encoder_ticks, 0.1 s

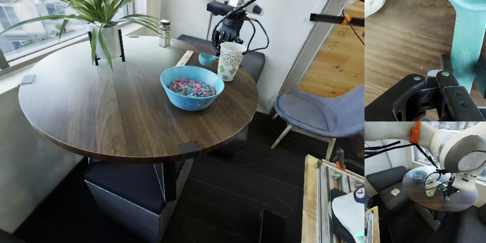R joints -17 19 -5 -89 11 109 83, 636 -195 29, 6 16 -99, 95 -31 1, 25. Camera 419 516 303, 33 -67 -67, -85 -52 10
1859,2268,1996,1034,2171,3289,2988,25

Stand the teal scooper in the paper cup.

1919,2279,1986,1146,2045,3205,3072,0
